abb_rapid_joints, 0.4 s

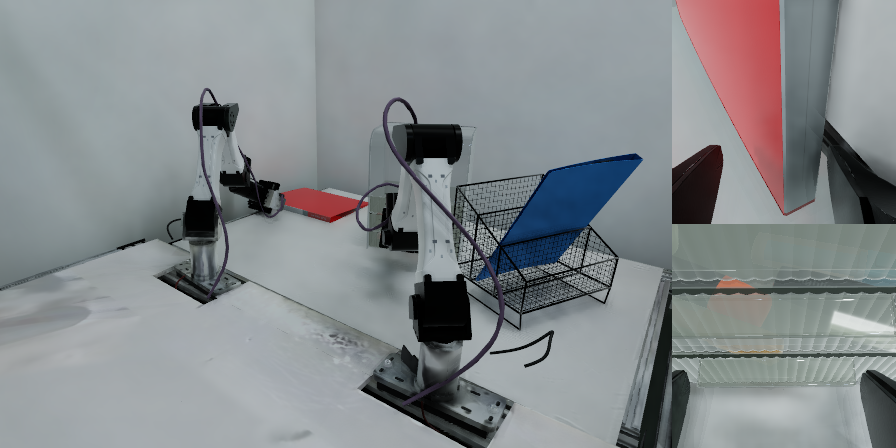R joints 39 121 47 57 23 7, 405 -20 43, 91 30 -29, 31 -95 0, 83. L joints 43 128 65 25 35 111, 466 577 19, 85 -7 -52, -52 -3 -86, 50. Camera -548 -538 516, 72 58 -37, 63 -78 0
T_ROB_R: MoveAbsJ [38.6,121.3,47.0,57.0,23.2,6.8], vmax, fine, tool0;
T_ROB_R: g_MoveTo 83.3;
T_ROB_L: MoveAbsJ [42.6,128.2,64.6,25.3,35.5,111.0], vmax, fine, tool0;
T_ROB_L: g_MoveTo 49.9;

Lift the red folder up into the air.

T_ROB_R: MoveAbsJ [38.4,121.3,47.0,57.8,23.3,6.7], vmax, fine, tool0;
T_ROB_R: g_MoveTo 83.6;
T_ROB_L: MoveAbsJ [39.8,130.8,71.4,20.5,31.2,107.7], vmax, fine, tool0;
T_ROB_L: g_MoveTo 50.4;
